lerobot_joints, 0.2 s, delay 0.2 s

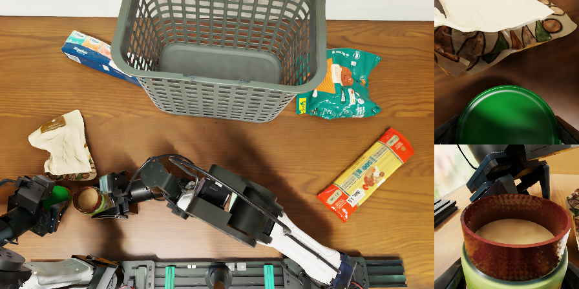R joints 62 145 71 66 -40 -4, 174 298 38, -20 97 -11, 98 20 -1, 66. L joints 66 97 38 -36 41 94, 185 407 20, 58 -29 -76, -45 -89 1, 65. Camera 61 29 788, 33 -4 -94, -2 -100 3
{"right_j1.pos": 61.7, "right_j2.pos": 145.4, "right_j3.pos": 71.5, "right_j4.pos": 66.3, "right_j5.pos": -39.9, "right_j6.pos": -3.8, "right_grip.pos": 62, "left_j1.pos": 65.7, "left_j2.pos": 96.5, "left_j3.pos": 38.4, "left_j4.pos": -36.1, "left_j5.pos": 41.1, "left_j6.pos": 94.3, "left_grip.pos": 60}

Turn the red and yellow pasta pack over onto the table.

{"right_j1.pos": 61.9, "right_j2.pos": 145.1, "right_j3.pos": 71.2, "right_j4.pos": 65.9, "right_j5.pos": -39.1, "right_j6.pos": -3.8, "right_grip.pos": 79, "left_j1.pos": 65.7, "left_j2.pos": 96.7, "left_j3.pos": 38.3, "left_j4.pos": -36.1, "left_j5.pos": 41.1, "left_j6.pos": 94.3, "left_grip.pos": 76}
